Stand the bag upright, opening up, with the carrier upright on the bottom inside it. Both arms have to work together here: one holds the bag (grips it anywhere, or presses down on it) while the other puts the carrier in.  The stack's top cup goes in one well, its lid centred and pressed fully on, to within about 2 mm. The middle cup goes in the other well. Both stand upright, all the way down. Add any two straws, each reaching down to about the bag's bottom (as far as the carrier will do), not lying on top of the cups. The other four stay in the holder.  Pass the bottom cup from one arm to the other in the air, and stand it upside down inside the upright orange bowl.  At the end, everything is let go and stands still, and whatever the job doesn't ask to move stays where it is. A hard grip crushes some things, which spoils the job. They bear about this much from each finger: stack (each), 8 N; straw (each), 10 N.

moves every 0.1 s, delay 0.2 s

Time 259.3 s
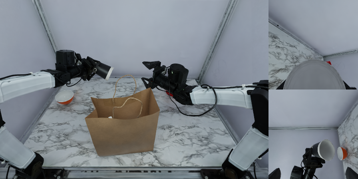C540 R513588392431500572498600499093 L448595409550531580554416499069

R500503501 L458532481496498523500
R500502501 L462532482496498521500
L459531481496498523500
L458530480496498524500
L462529481496498521500
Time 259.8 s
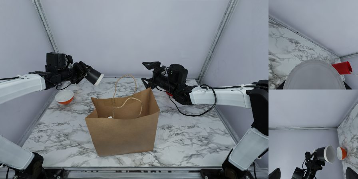C540 R513589393431500572499600499093 L435600405538541583571430501069

L459530480496498522500
L459531480496498523500
L463530481496498521500
L460529480496498522500
L459529480496498523500
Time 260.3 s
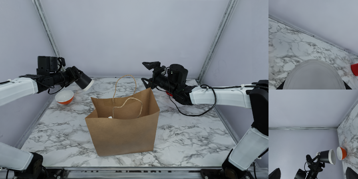C540 R513589393431500572499600499093 L420605401524547585585448504069

L463527481496498520500
L461528480496498521500
L460529480495498522500
L464527481496498520500
L466524483496498519500
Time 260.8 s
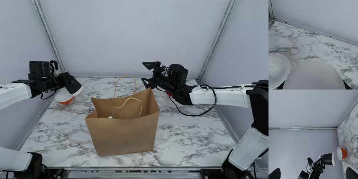C540 R513589393431500572499600499093 L407610397510550586594468508069

L471521485497499517500
L473518486498499516500
L475517487498499514500
L480515489498500512500
L484513490498500510500
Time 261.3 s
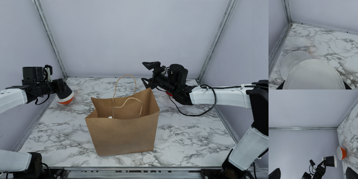C540 R513589393431500572499600498093 L396615393497552585598486512069

L486513491498500508500
L488513490498500507500
L488513490498500507500
L488513490498499507500
L489513491498499506500
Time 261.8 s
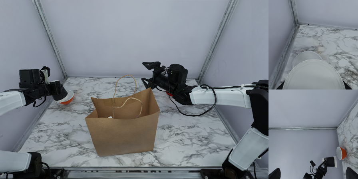C540 R513589393431501572499600498093 L391616392492551586599494512069

L492512492498500505500
L494512492498500503500
L496511493497500502500
L497511493497500501500
L498511493497500501500
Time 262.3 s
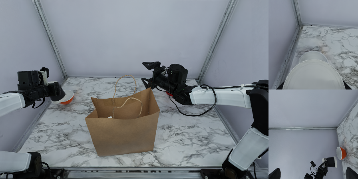C540 R513589393431501572499600498093 L389617391490550586599499513069

L498511493497500501500
L498510493
L499507495
L499504497
L500503498
L501502499
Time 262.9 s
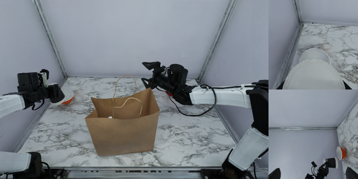C540 R513589393431501572499600498093 L388619390489551585599500513069

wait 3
L500503508
L499504517
L497506532
L496503545
L496493546505500501500
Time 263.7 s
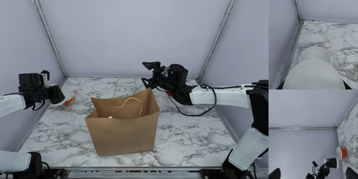C540 R513589393431501572499600498093 L388624391489556582599500513069

L496491546507500501500
L495493545508500501500
L497493537507500501500
L499501527506500501500
L500504516506500501500
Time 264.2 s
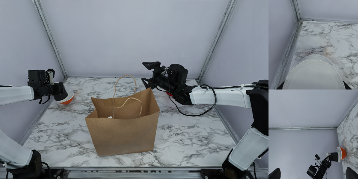C540 R513589393431501572499600498093 L386628405489556582599500513069

L501507512505500501500
L502513509504500500500
L502516506
L502518504
L502513504
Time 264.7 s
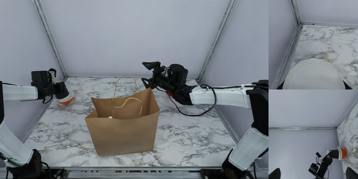C540 R513589393431501572499600498093 L385630409489552584599500513069

L502511503
L502511503
L502512503
L502513503
L502513502
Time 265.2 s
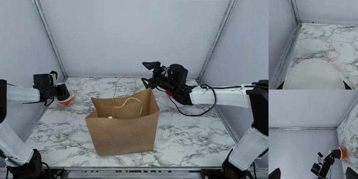C540 R513589393431501572499600498093 L385634409489552585599500513069

L502511501
L502510501
L501509501
L501509501
L501509501
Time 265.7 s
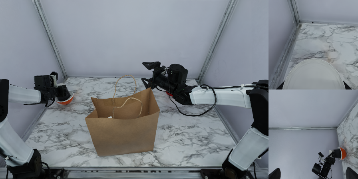C540 R513589393431501572499600498093 L386635409489551586599500513069

L502509500
L501508500
L501505500
L500504499
L500504499
